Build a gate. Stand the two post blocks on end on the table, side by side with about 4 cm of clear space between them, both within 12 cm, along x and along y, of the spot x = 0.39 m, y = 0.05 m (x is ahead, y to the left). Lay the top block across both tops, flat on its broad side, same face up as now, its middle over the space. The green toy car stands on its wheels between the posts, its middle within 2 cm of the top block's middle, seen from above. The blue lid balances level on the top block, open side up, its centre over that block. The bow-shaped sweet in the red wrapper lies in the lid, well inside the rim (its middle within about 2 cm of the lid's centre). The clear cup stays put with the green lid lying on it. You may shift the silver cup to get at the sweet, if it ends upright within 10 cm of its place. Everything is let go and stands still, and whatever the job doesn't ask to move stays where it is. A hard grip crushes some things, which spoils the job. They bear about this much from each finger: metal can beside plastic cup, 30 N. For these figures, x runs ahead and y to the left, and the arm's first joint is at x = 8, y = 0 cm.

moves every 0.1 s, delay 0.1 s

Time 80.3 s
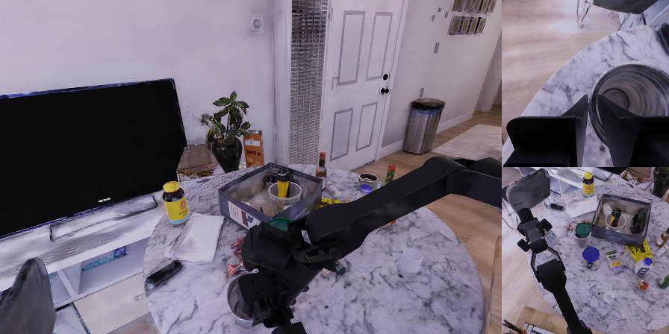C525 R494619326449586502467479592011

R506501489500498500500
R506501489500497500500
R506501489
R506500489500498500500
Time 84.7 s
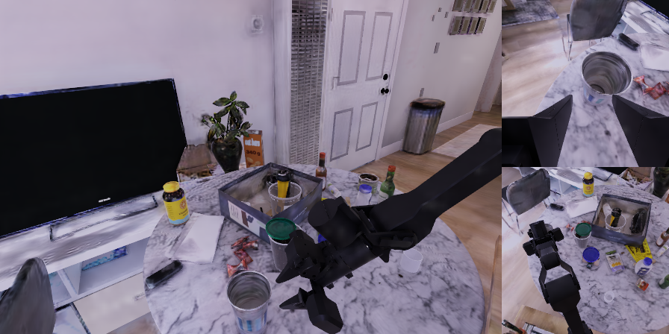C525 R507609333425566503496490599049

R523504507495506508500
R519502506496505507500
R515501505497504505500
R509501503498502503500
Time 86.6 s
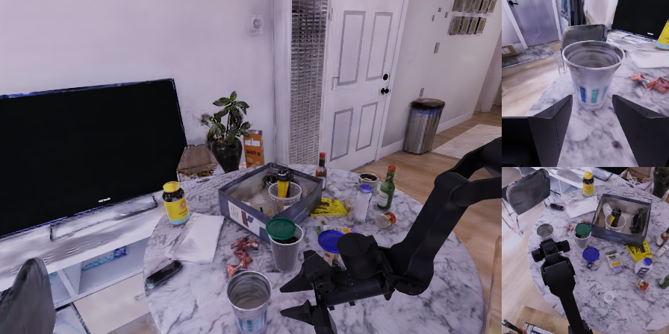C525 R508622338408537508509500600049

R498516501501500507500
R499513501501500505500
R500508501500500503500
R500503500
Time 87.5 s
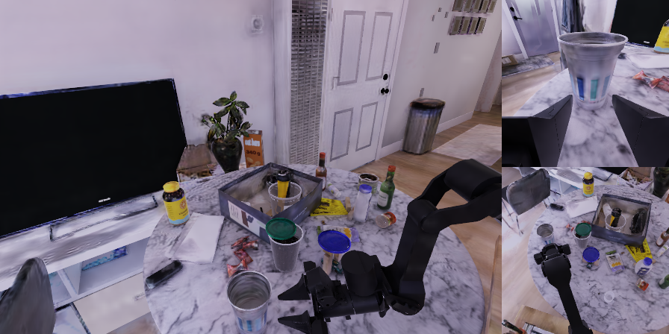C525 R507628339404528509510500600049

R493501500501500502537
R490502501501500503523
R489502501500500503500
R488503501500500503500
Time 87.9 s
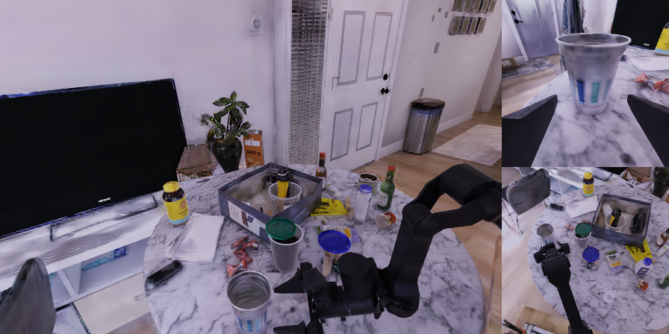C525 R504629339404525509510500600087

R487501501500500504500
R487502502501500504500
R488502501501500504500
R492502500
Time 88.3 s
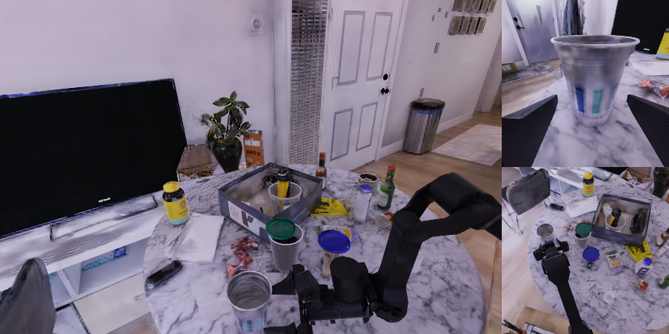C525 R499629339403520509510500600086

R493502500500500502500
R492502501500500503500
R492502501
R492501501501500502500
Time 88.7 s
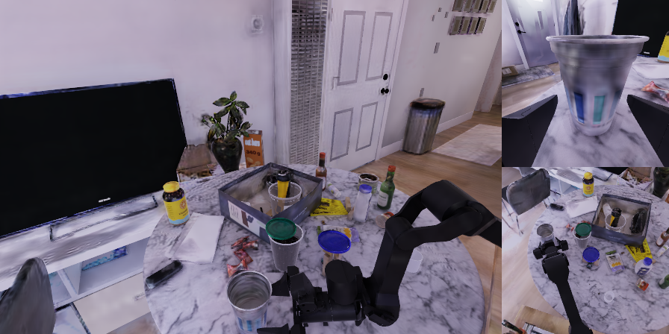C525 R496630340402516509510500600086

R492502501501500502500
R493502500500500502500
R495501500
R496500500500500502500
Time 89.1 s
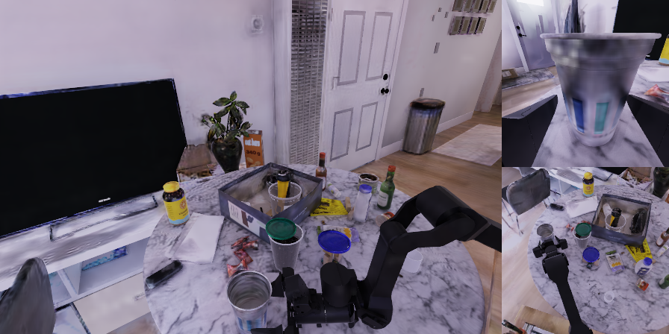C525 R493631340401514510510500600086

R496500501
R495501501501500502500
R495500500
R497501500
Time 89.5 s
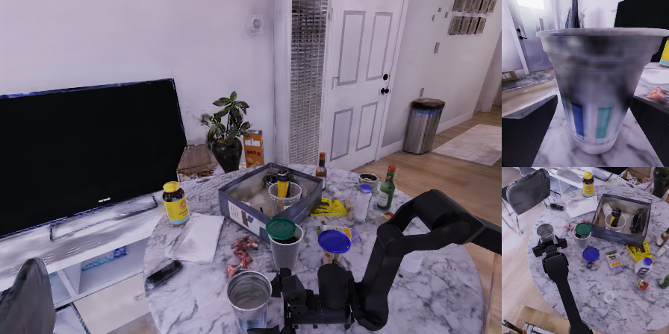C525 R491631340401511510510500600086

R497501500
R497501500500500501500
R498501500
R499500500500500501488
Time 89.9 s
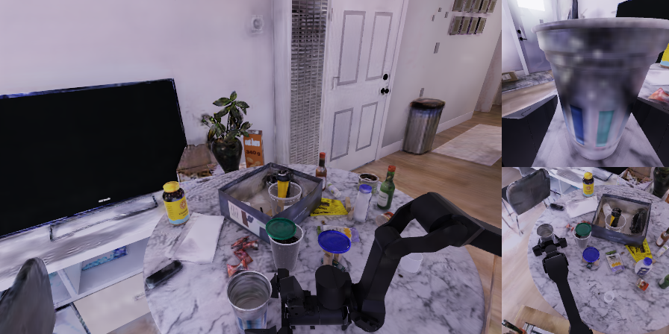C525 R489631340401510510510500600086

R500500500500500500488
hold
hold
hold
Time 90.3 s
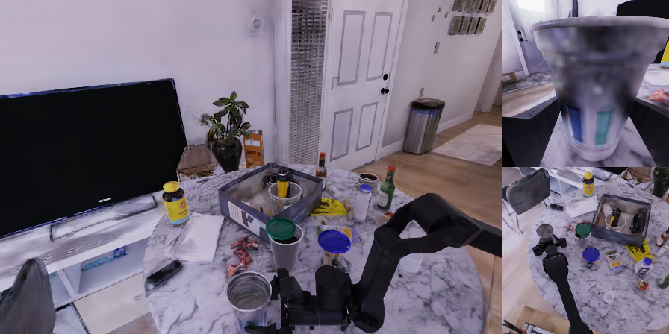C525 R489631340401510510510500600075

hold
R500499500
R500497500
R500494500
R500491500
R500494500
R500498500
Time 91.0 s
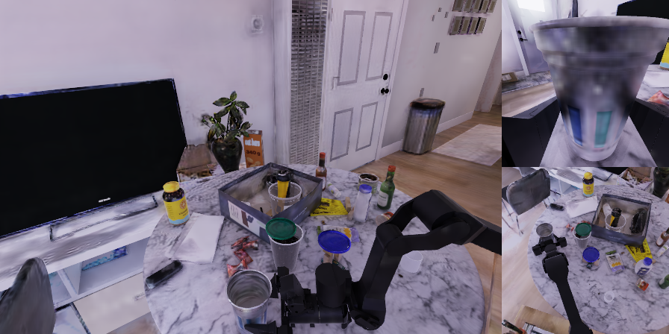C525 R489629340401510510510500600075

hold
hold
R501500495500499500500
R503501490500498500500
R503499487500497501500
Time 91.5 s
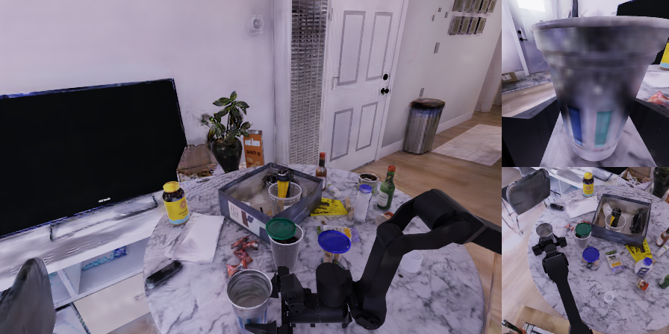C525 R490629339401510509509500600075

R504500487500497500500
R504499488
R503500486500497500500
R503500487500497501500
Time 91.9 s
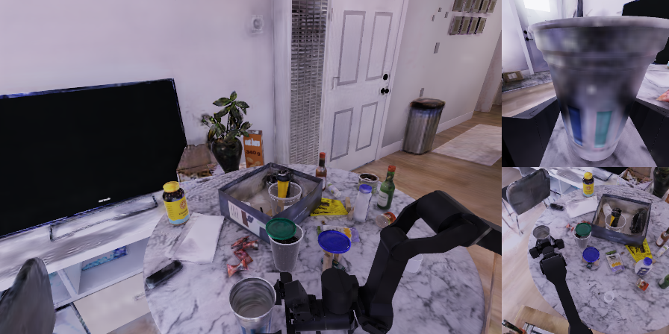C525 R491629335401510506506500600075

R503499488500497501500
R504501487
R504501486500497500500
R503502489
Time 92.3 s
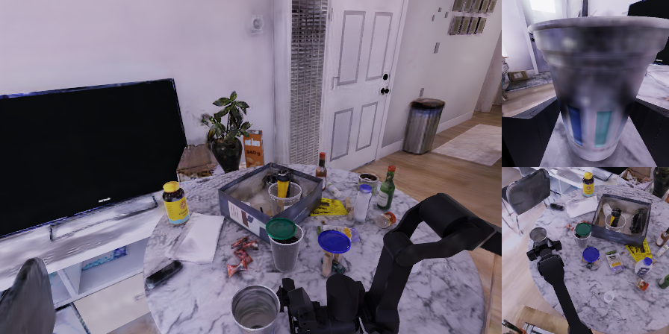C525 R493629329401510502502500600075

R503504489500497500500
R502505494
R501504497
R499502499500500500511
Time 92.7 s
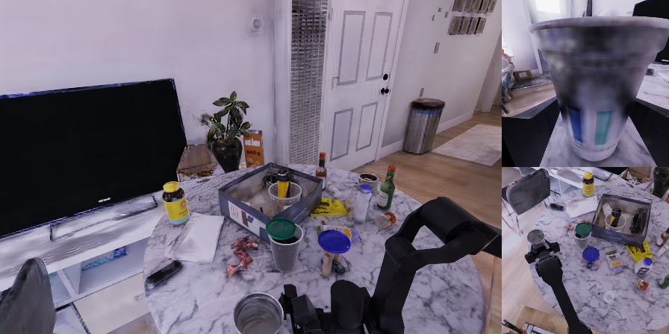C525 R494630326400510499499500600075

R499501500500500500511
R499499500500500500507
hold
hold
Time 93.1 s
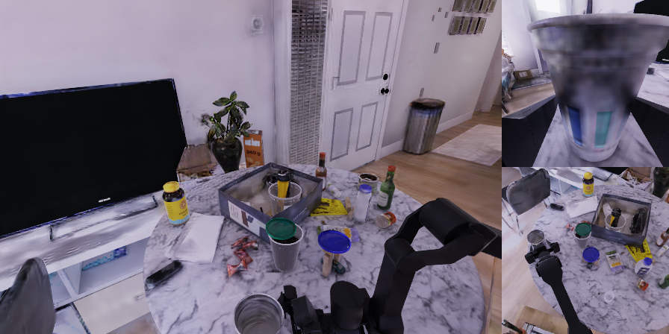C525 R494631326401510499499500600085

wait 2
R506501500500500498500
R512501500500500497500
R515501500500500496500
R515499500500500495500
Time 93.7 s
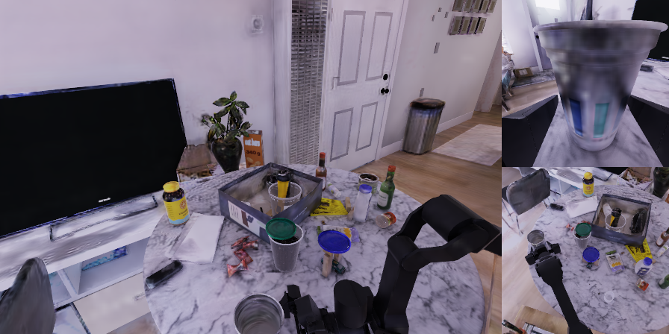C525 R496631326401512499499500600085

R512497500500500496500
R513498500500500496500
R513495500500500496500
R514495500500500495500
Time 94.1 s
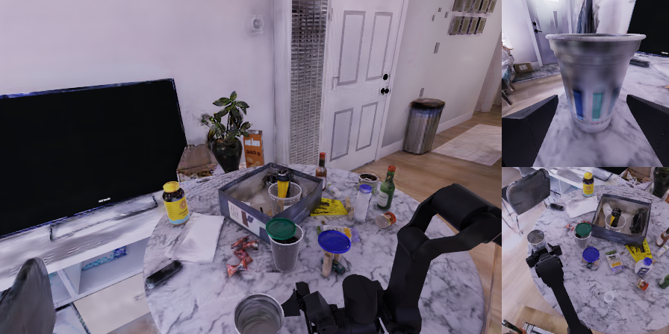C525 R502630326402518499499500600085

R509497500500500497500
R512492500500500496500
R518487500500500494500
R525473501500500488500
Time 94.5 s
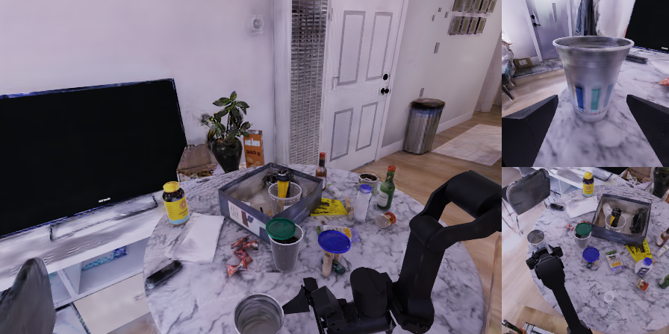C525 R508628326403525499499500600085

R528462501500500482500
R521454505500501480485
R514452509500502480485
R500452515500504481476
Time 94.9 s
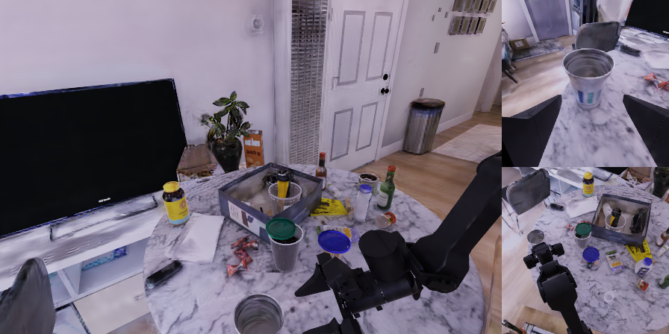C525 R517612327411547500500500600069

R489451518500504483491
R480458522499505485489
R475463524499505487509
R483479515499503493500
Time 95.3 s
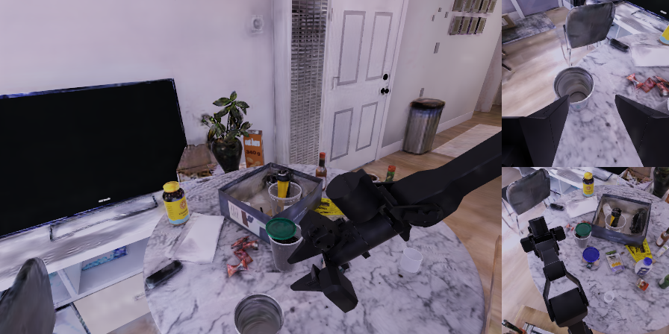C525 R511595335425566505506500600053

R494493504
R500502499
hold
hold
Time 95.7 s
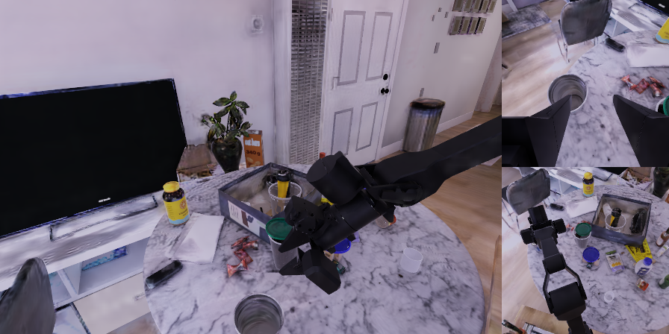C525 R509592337428569506508500600051

hold
R498501502501500500500
R491502507502501499500
R481504514504503499500
R472507523506504498500
R467511529507505498500
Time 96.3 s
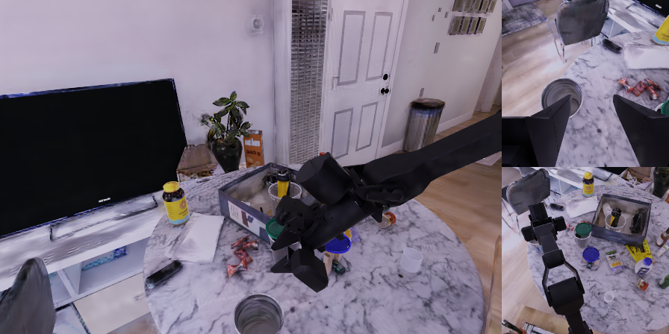C525 R505592340428569508509498600051

R464515534508505497500
R463520537509505497500
R465524540509506496500
R469527541509506496500
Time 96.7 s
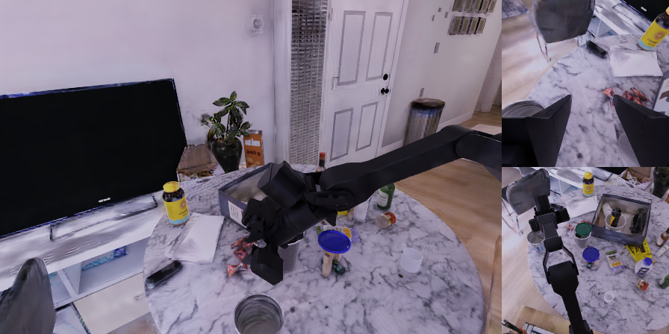C525 R491599352432570520515486598051

R473528541509506496500
R478529538509505496500
R484528534508505496500
R489525528506504497500
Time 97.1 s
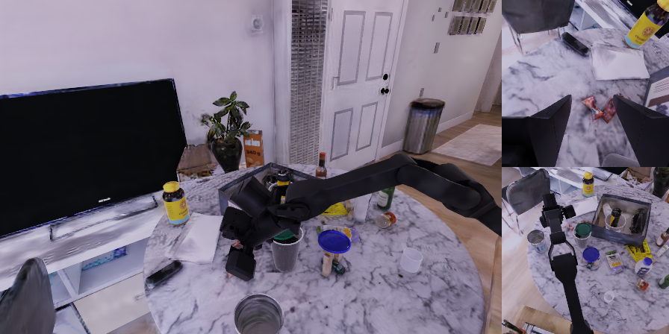C525 R479612370439571535521472594051

R493518520504503498500
R497511513503502498500
R499504505
R500502502
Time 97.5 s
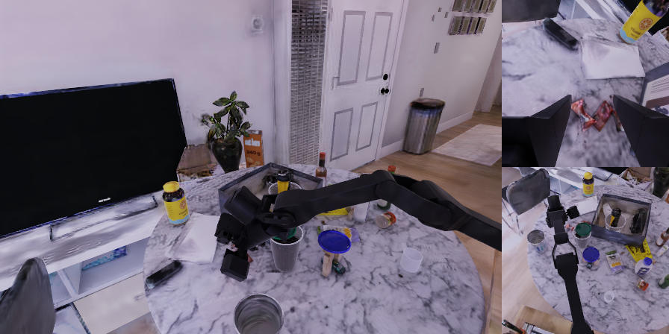C525 R477619377443571541524466591051

hold
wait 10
R501505501501498498500
R503510503503495496500
R503513503505494495500
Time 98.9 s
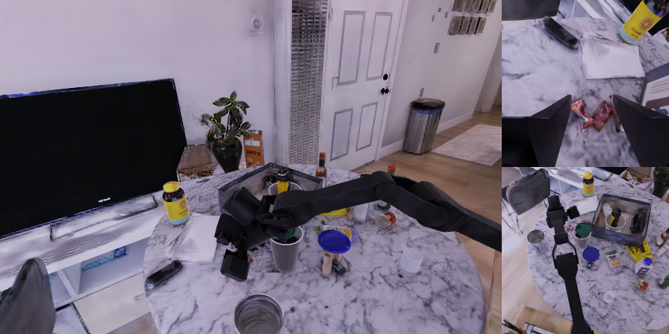C525 R477620378443571541522464591051

R503513503505495495500
R503512502505495495500
R503513502505494495500
R503513503505494495500
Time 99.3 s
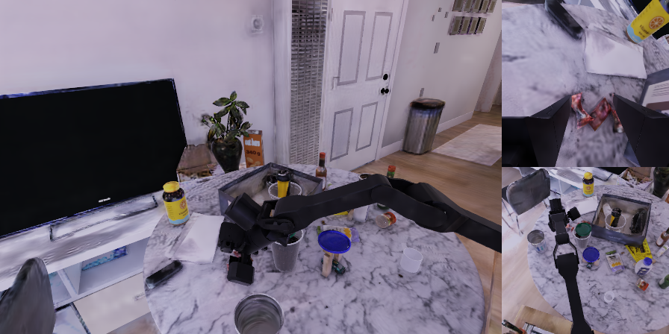C525 R478625379445572541513458590051

R503513504505495496500
R501513501503497497500
R500513500
R500513500
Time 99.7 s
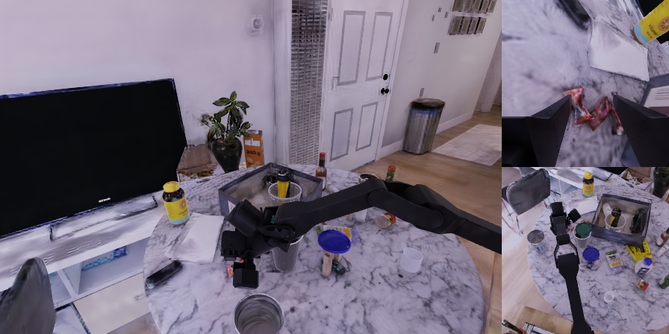C525 R480631380446573542504452588051

R500512500499500499500
R499508500
R499507499
R499506500498501501500
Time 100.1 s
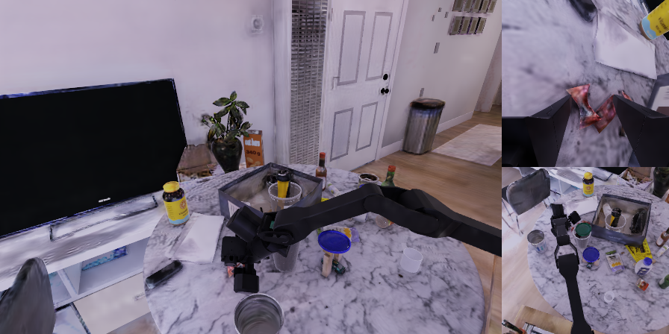C525 R480635380447574541503453588051

R500507499
R501507500497502501500
R501508500496503502500
R500506500496502502500
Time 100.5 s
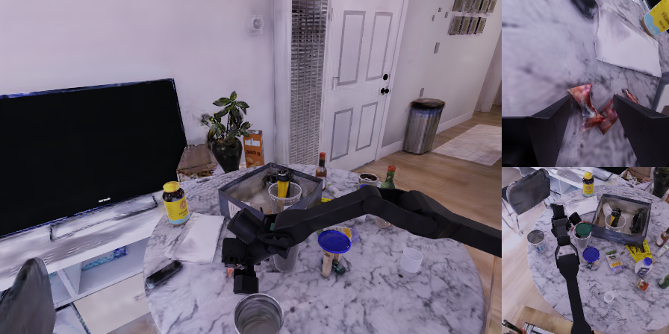C525 R480637380447574541505455589051

R500505500497502502500
R501506500497502501500
R501505500
R500503500498501500500
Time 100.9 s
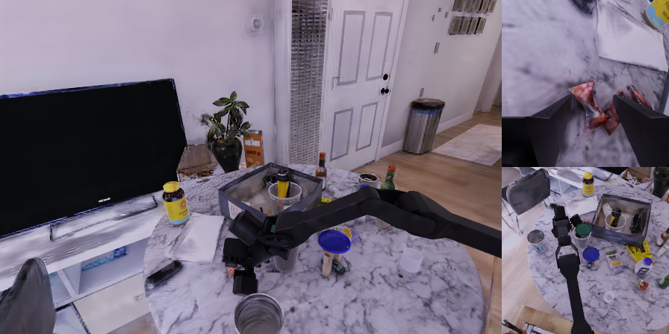C525 R480639380446575539509459591051

R500501500
R500502500499500501494
R500502499500500501494
R500502500500500500490
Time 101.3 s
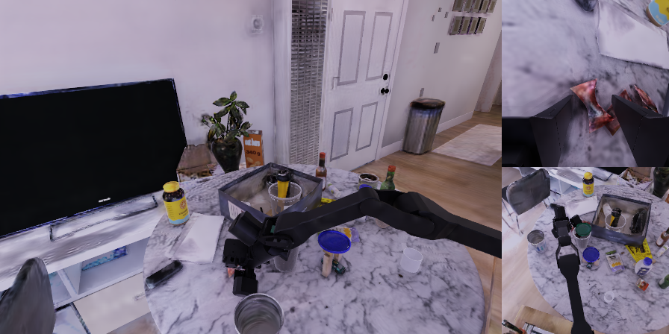C525 R480640380446575538510461592044

R499501499500500500495
R499501500499500500488
R500503499
R500502499500500500488
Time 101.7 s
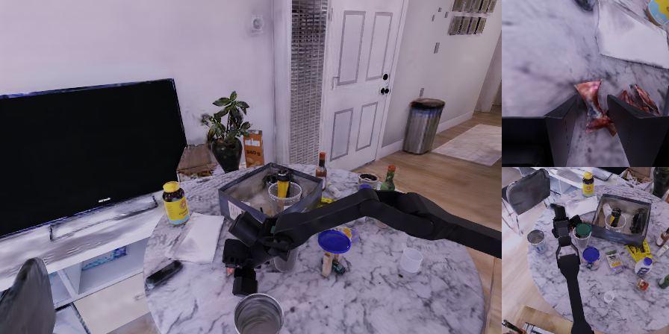C525 R480640380446575538510461591032

R501506499500500499494
R502505500500500499489
R501504500500500499491
R502506499500500499486
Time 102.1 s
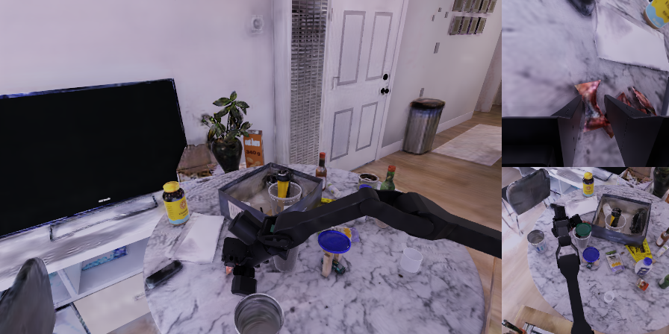C525 R479639380445574538511461591024

R502507499499500499489
R502508499499500499491
R503508500499500498495
R504507499
